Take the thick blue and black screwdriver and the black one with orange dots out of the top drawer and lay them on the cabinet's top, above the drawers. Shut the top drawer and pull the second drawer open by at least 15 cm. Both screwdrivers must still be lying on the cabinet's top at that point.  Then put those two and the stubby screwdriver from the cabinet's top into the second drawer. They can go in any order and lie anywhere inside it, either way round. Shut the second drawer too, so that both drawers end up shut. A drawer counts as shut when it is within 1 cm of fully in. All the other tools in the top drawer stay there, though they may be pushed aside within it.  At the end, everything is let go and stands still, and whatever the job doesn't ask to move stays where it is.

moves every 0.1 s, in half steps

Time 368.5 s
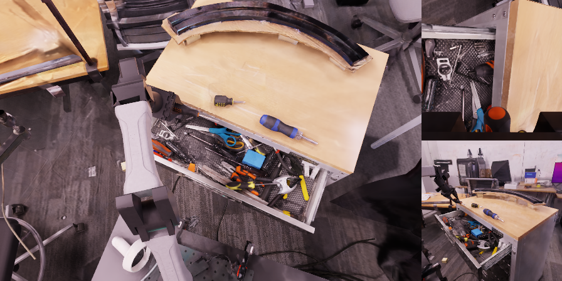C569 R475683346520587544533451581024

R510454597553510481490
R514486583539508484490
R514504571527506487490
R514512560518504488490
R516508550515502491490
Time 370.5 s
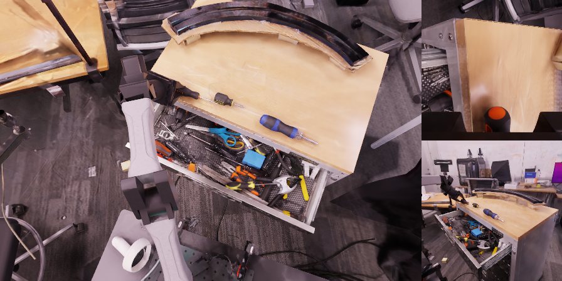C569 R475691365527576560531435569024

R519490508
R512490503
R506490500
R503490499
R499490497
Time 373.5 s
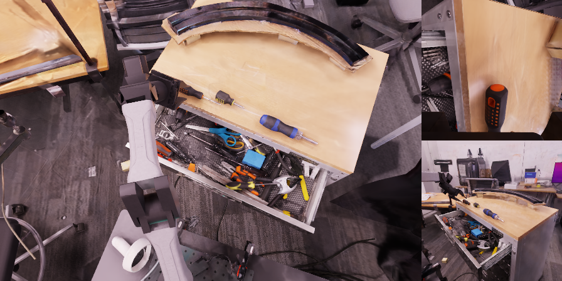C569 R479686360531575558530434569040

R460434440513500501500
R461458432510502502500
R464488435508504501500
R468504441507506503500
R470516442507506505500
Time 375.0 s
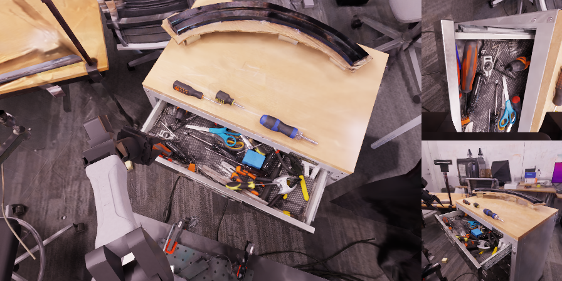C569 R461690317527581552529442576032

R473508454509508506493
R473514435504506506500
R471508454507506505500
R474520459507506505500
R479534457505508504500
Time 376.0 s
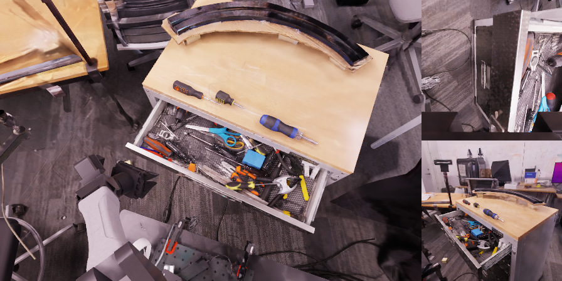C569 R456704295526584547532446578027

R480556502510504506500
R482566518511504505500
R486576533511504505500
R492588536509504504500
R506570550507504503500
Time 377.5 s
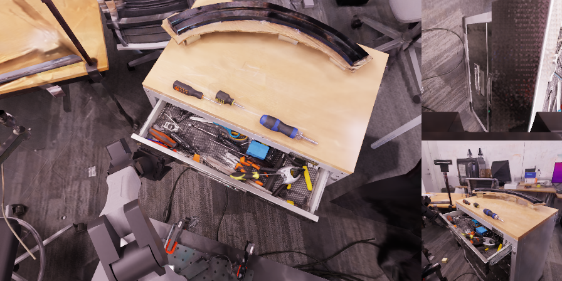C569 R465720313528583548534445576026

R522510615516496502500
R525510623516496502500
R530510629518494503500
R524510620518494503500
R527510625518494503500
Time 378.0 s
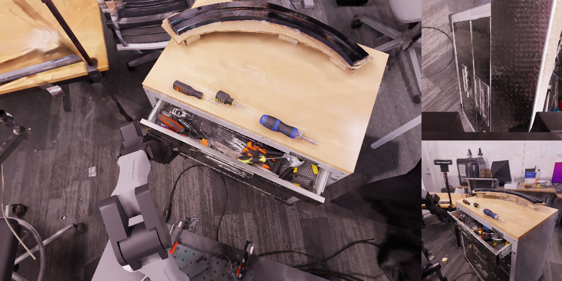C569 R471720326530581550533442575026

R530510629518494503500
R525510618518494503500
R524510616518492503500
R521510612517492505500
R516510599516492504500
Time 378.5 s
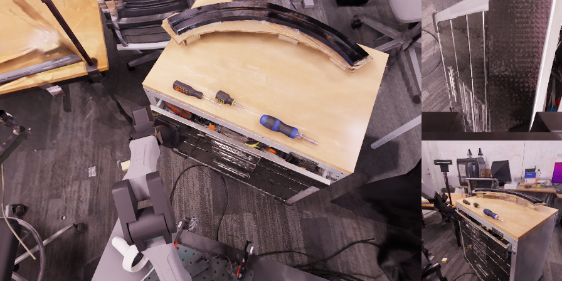C569 R478720340532579552533439572026

R510512591514492503500
R505512578513492505500
R503512572511492505500
R500514569511492505500
R502514570510492506500
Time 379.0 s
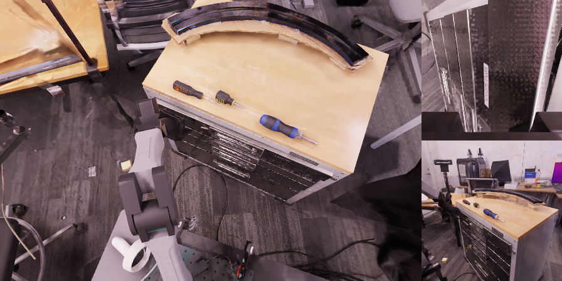C569 R481720346533579552532439572026

R501514572512492507500
R503514572512492507500
R503514572512490507500
R503514572512490507500
R494514556512490507500
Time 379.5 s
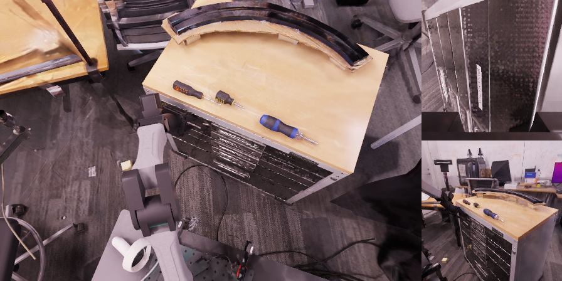C569 R482719349533579551532440573026

R489516547514492508500
R479516526517492507500
R469516502517492507500
R468516474515494506496
R474502453514498502500
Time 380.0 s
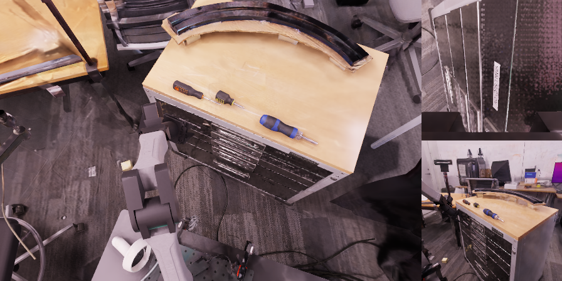C569 R482726342532581550531441575022

R471480466519498501500
R499478482525504497500
R532486489525512493500
R558498485522516488500
R573504485519518484492
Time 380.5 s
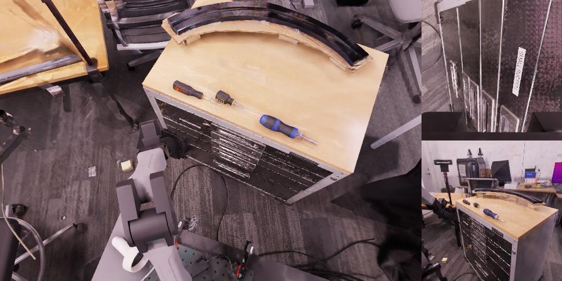C569 R483728331535578552529438573019

R584502489520518482492
R586496496521516480500
R585494498522514479500
R585496498520514478495
R583500497520514478500
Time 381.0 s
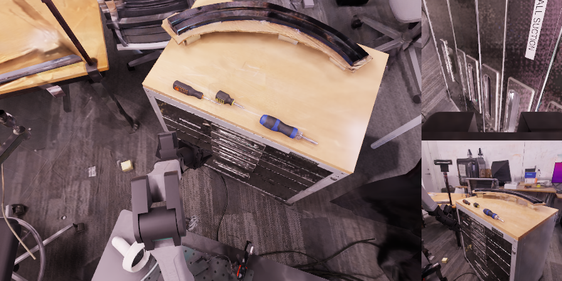C569 R499732324547572551530433567010

R585510504518512477500
R580518511515510478500
R570528513510508480500
R550530510504506484500
R534528518503504488500
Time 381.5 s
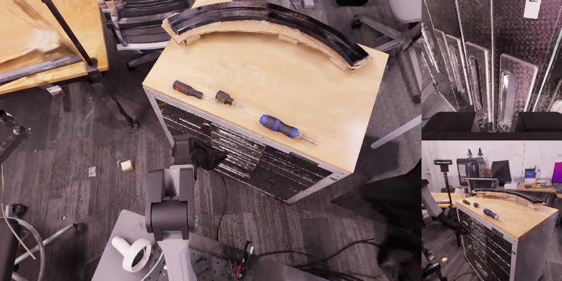C569 R511735324556565552528426561010

R524526527504502491500
R522526535503500493500
R522520537505502493500
R521516534505502493500
R516514530504500495500
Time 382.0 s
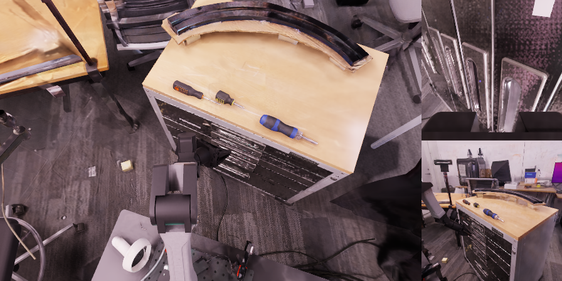C569 R514737327557564552527426561010

R515518528
R517520526
R517524528
R514522525
R511518522
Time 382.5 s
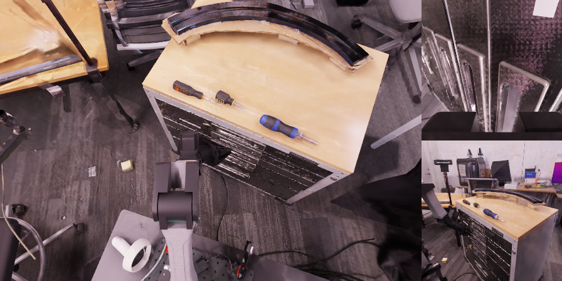C569 R515739329558563552526426561010

R508516518
R508514518
R508516518
R508516518
R506514511
R504506506
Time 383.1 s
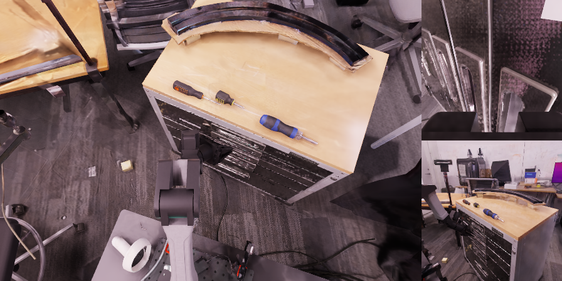C569 R516741330558562552526425561010

R500500504
R500498504
hold
hold
hold
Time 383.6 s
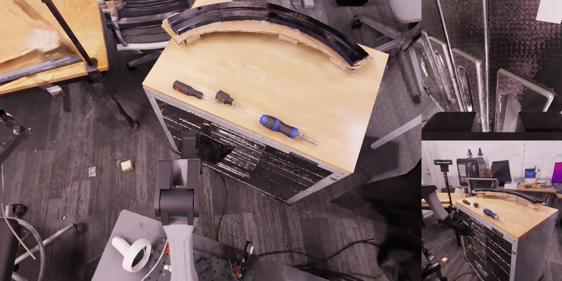C569 R516740331558562553525424560010

hold
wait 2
R498502499500500500490
R497504501499500502490
R491508505500496506514
R485512511500492511514
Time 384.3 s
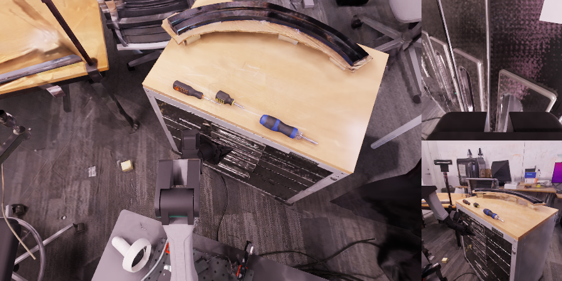C569 R516741331558562553526425561009

R478516512500488515529
R474518515500486517512
R472518515500486517520
R472518517500486517510
R472518517500486517513
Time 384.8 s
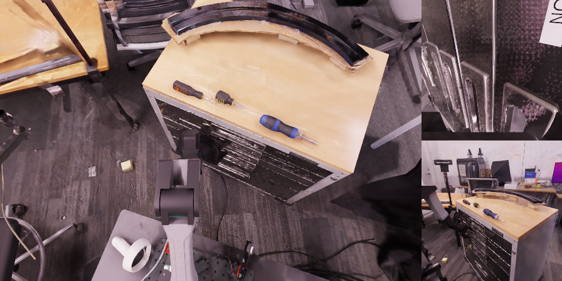C569 R513743334550566556527427562044

R470518516499484519505
R463522517500482522505
R458524519498478525500
R446528521499474530500
R436530524499470534500
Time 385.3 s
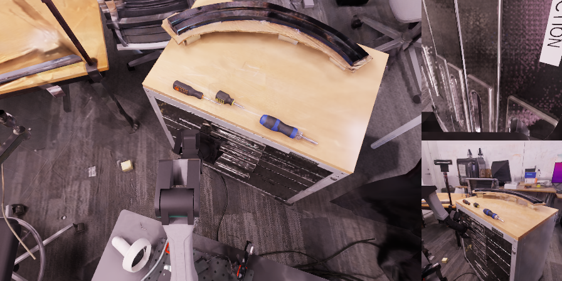C569 R510745336541569559529428564049

R437536516496470535500
R438542509495472535500
R438552498492472536500
R438560488488472534500
R437568479486472535500
R437578470482472534500
R436576450480472533500
R436574430478474532500
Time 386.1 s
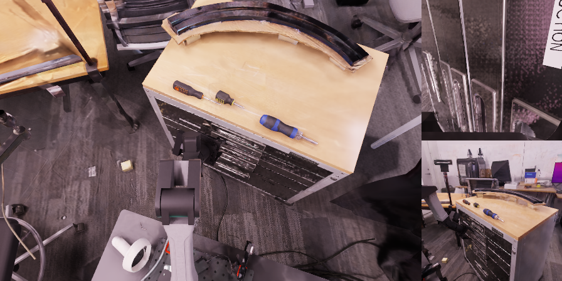C569 R508747336536569563529428563050

R439566410479480526500
R440564387472484521500
R431558368466492514491
R426554359464498509491
R434556376462500508488
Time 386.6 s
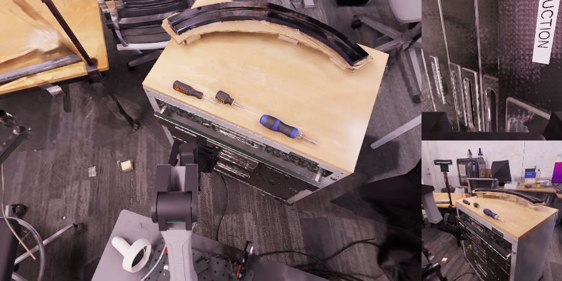C569 R505746328532567567529426560039

R433558369460502508494
R432554366462506508494
R437564373461502510496
R436550370463504506486
R430556359459504509500
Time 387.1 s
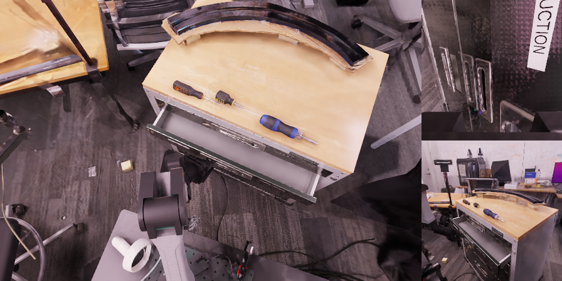C569 R498745316541566562529426560026

R438558376461500510493
R438548376463502511490
R436552370461502510500
R440552378462502513500
R445550387464500513495
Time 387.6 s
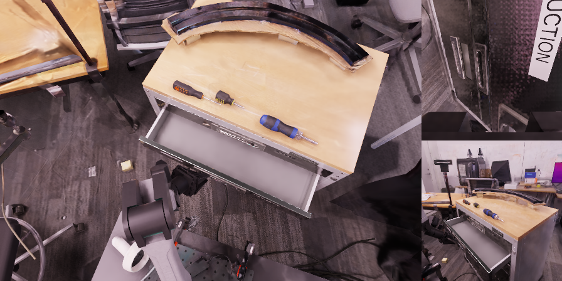C569 R493744304550566557528426561018

R453538409467496517495
R461530426468494519500
R463510437470492520500
R464488446473494519500
R465480453477494519500
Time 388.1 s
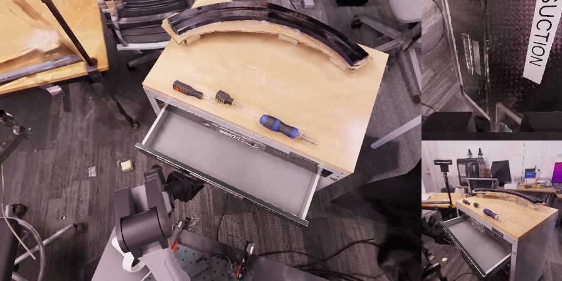C569 R489742299546572552530432567014

R471476460481496514500
R484484465486498507500
R491492468489500506500
R492496473493500506500
R491494479496500505500
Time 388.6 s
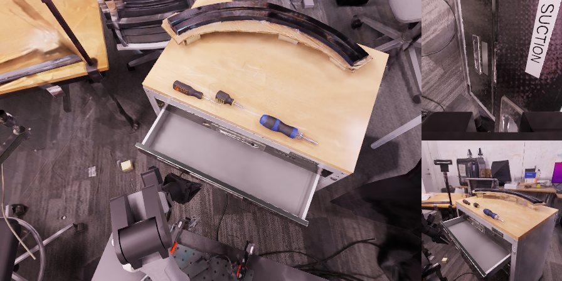C569 R487741296544576548531437571014

R490492481
R490492483
R493492486
R494496493
R500500496
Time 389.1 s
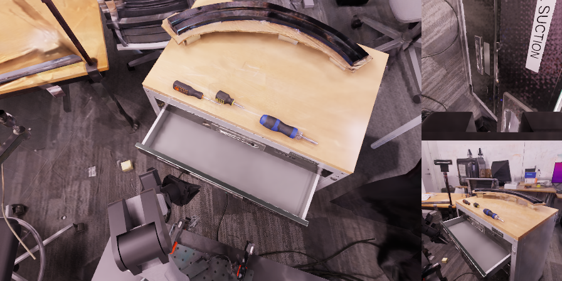C569 R486740294542577548532438571014

hold
hold
hold
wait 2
R494486509502500501500
R490472513504500502500
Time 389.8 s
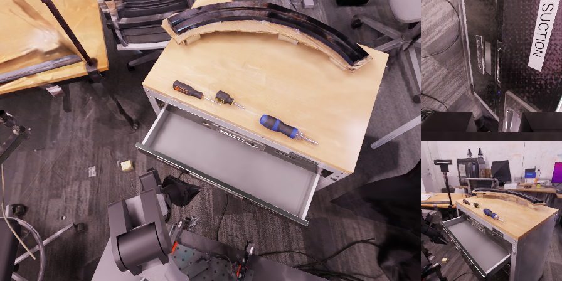C569 R486739294542577547533438572014

R485448511
R481428510
R482402512503498503500
R488384514501498507500
R505376526497492512500
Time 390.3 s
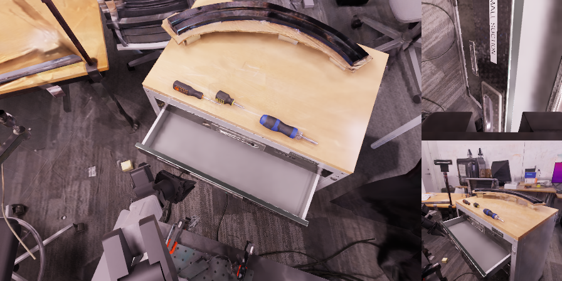C569 R482722296538577552534436569014

R521378534491488518500
R547390539484486517500
R567402538479482515500
R572428529478482511508
R570448520478480506508
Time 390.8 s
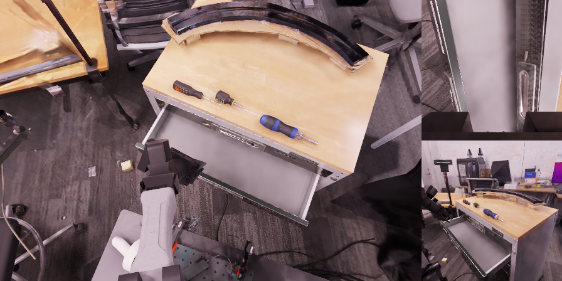C569 R493700305527581551541442570020

R567462516479482504500
R566464518482484501504
R571460527487486501505
R576462531487488501500
R553482524487488499500
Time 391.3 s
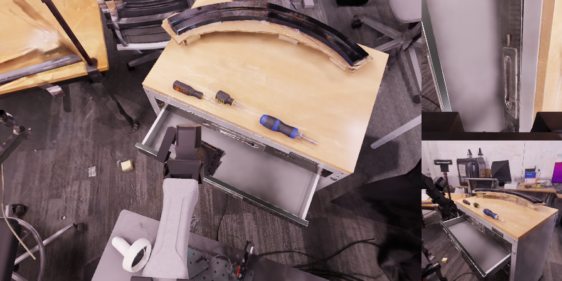C569 R507690309523585548541447574026

R554490522485488500505
R559492520485488500505
R573482528484490502500
R562486523489494500500
R560486522489492500505
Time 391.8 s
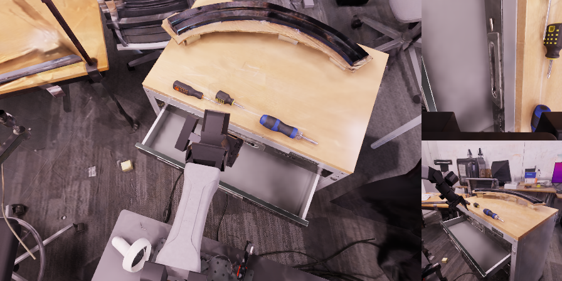C569 R519685313522586545541450576032

R561490520487492501506
R573484528486492503500
R563490519489494500500
R565490516487494499504
R562492517484492502500
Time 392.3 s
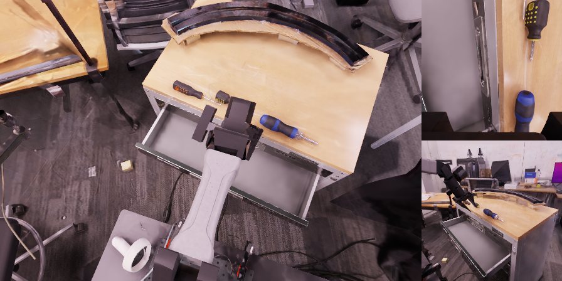C569 R530679317521588543541453578039

R576486527486492503500
R562494517488492502500
R565498509486494503505
R560502512483492504505
R564502522485492505500
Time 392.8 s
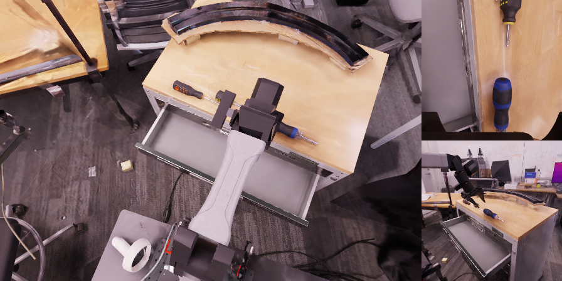C569 R542673323519589541540455579046

R554508511486494503500
R544524503483494504500
R535534504483494504500
R533540509485494505500
R534540507486496503500
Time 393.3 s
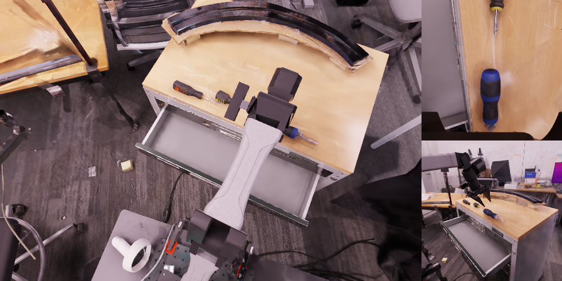C569 R549672326517591538540458582046

R533538505488496504500
R529530503490496503500
R524532504491496501500
R521536502491496501500
R520540504491496501500
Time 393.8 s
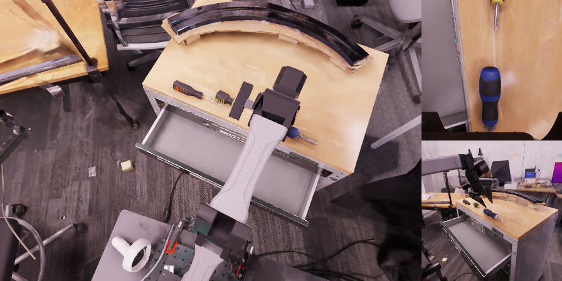C569 R551674326516592536540461583046

R521540506493496501500
R521536506493496501500
R521530506
R520524504
R521522502
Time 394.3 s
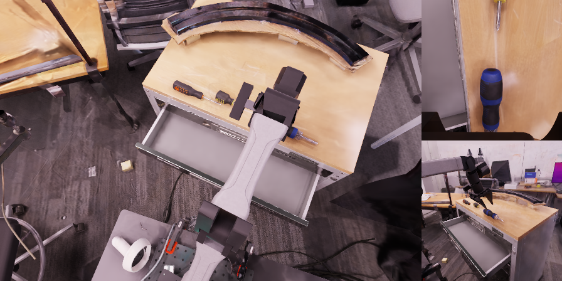C569 R551676327515593534540463584046

R519522501
R519522501
R517522500
R510514502
R503506503
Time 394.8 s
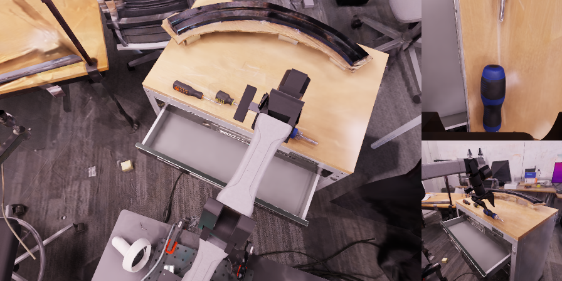C569 R553680327514594532540465585046

R498496504
R499496502
R499496502
R499496502
R499496502
R499496502
R499496502
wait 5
R500510500497504501500
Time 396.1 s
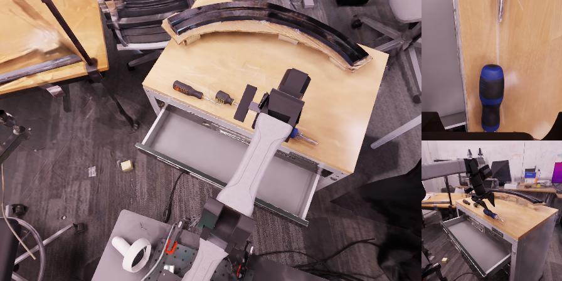C569 R554679327515593533539464585046

R499518502497506501500
R501536503495506502500
R505550504492508503500
R507560505491508505500
R507556505492508503500
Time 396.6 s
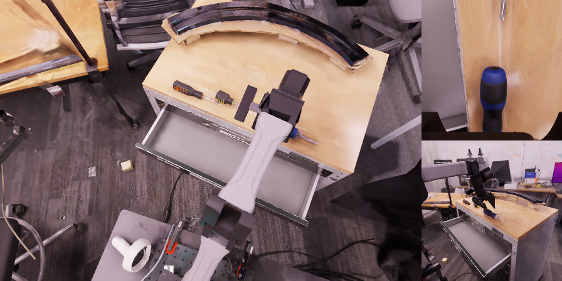C569 R554683327513594530540467585046

R508544507495506502500
R508530507498506499500
R509530510498506499500
R509530510498506499500
R509526510499506497500
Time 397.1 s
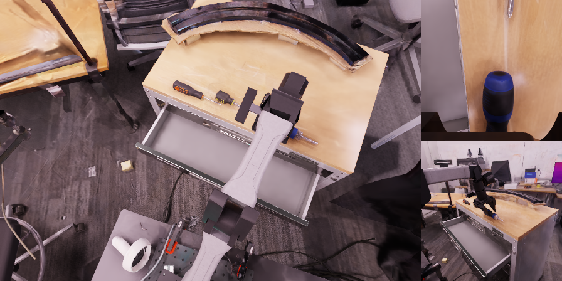C569 R554688328512595527541470586046

R509524510501506498500
R509522510501506498500
R509520510501506498500
R508520507501506498500
R508516507501506498500
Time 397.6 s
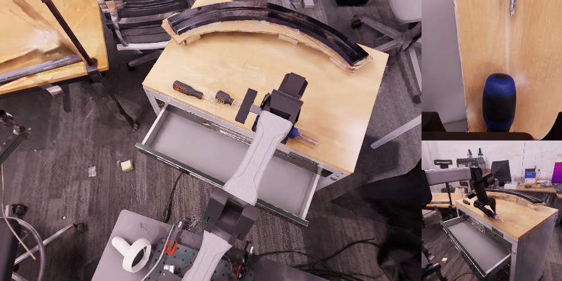C569 R554690328512596527541471586046

R508512507502506496500
R506512507501506498500
R506512507501506498500
R507512505
R505508504
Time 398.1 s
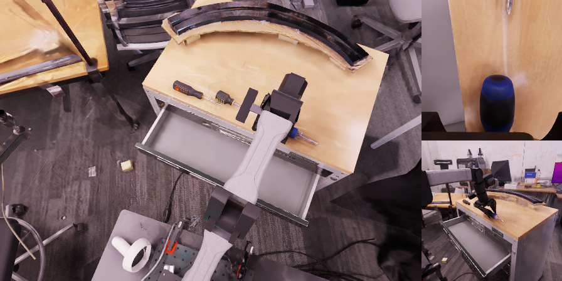C569 R555692329512596527543470585046

R503502503
R502496501
R502496501
R502496501
hold
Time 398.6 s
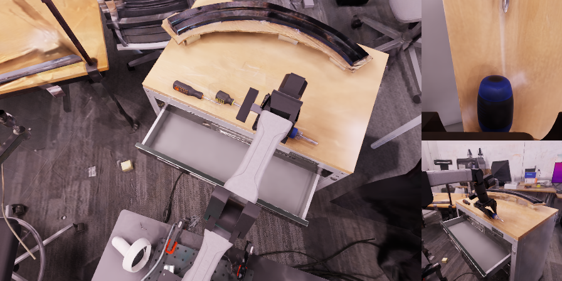C569 R555692329513595528544470585046

hold
hold
R498498499500500500468
R498498499500500500468
R498498499500498500481
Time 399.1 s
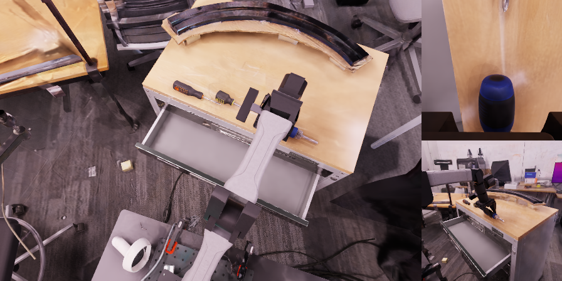C569 R555692329513595527543470585033

R498498499500500500482
R498498499500500500482
R498498499500500500482
R496478490501500498490
R492456482503500497490
R487430473506500496490
R484406465509500495490
R480398444513498495490
